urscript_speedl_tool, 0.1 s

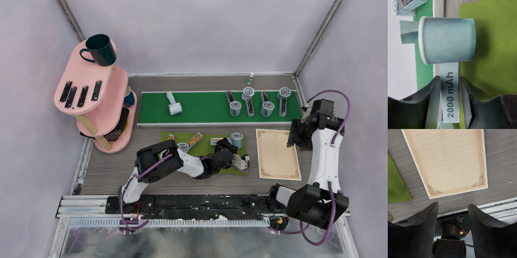R 393 781 363, 10 94 32, 96 0 -30, 43. L 137 914 440, 56 40 73, 5 86 -51, 27. Camera 966, -2 87 49, 100 2 0

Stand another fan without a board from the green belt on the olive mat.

speedl(in_tool([0.000, 0.000, 0.000, 0.00, 0.00, 0.00]), a=5) # right
rq_move(129) # right
speedl(in_tool([-0.012, 0.024, 0.005, 0.02, -0.04, 0.00]), a=5) # left
rq_move(220) # left
